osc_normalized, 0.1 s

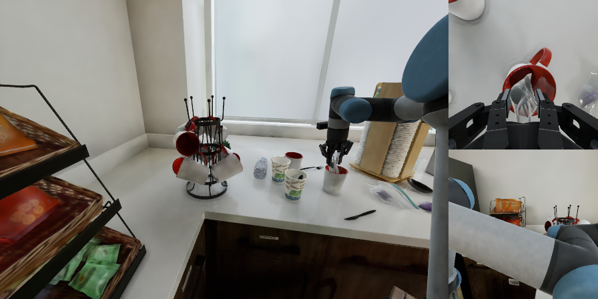R 413 -520 150, -7 -12 -99, -68 -72 14, 31. Camera 277 341 475, 62 -70 -36, -74 -67 1

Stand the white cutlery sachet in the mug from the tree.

[0.000, 0.000, -0.007, 0.000, 0.000, 0.000, 0.99]
